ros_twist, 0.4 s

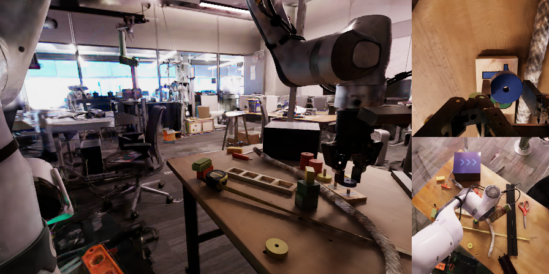R 620 -172 52, 0 0 -100, -85 53 0, 35. Camera 69 -308 265, 62 75 -22, 77 -64 -3

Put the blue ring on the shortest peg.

twist: {linear: {x: 0.002, y: -0.001, z: -0.012}, angular: {x: 0.00, y: 0.00, z: 0.00}}
gripper: {position: 0.025}
